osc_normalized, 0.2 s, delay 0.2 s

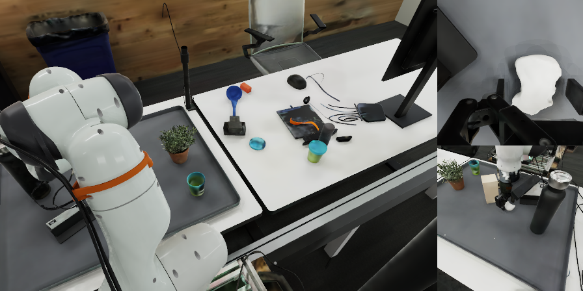R 558 150 19, -3 -1 -100, 96 -29 -2, 71. Camera -203 -9 892, 61 -30 -73, -44 -90 0

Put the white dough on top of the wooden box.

[0.000, 0.000, 0.000, 0.000, 0.000, 0.000, -0.60]
